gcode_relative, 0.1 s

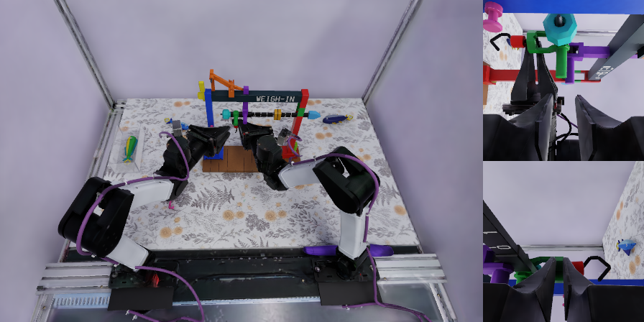R 443 2 199, 99 17 -1, -1 2 -100, 10. L 372 61 238, 85 -53 -1, 1 0 100, 25. Camera -199 42 899, 57 -4 -82, -3 -100 2

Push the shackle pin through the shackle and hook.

T1 G91 G1 X0.0 Y0.0 Z-0.6 A0.0 B0.0 C0.0 S24.9
T2 G91 G1 X0.0 Y0.0 Z0.0 A0.0 B0.0 C0.0 S25.4
